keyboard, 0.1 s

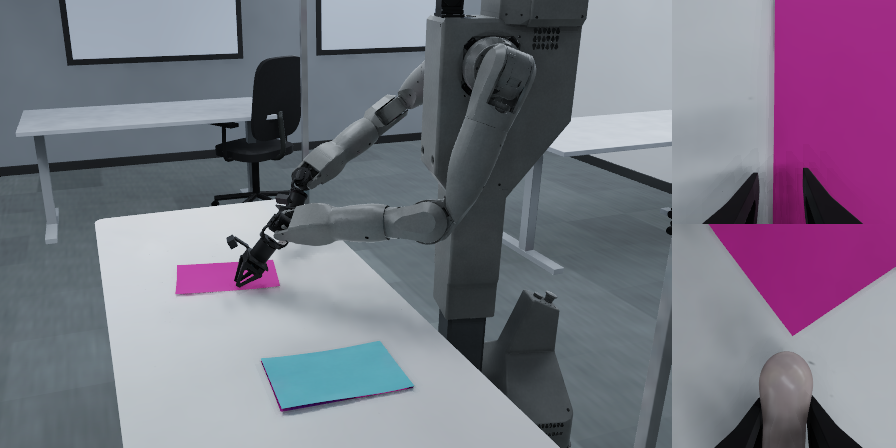R -169 805 2101, -28 73 -63, -91 0 41, 26. L -283 840 1815, -62 77 -14, -21 1 98, 27. Base. Camera 869, 0 34 94, 100 0 0

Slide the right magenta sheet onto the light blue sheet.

R> x7 L> a1 f3 s1
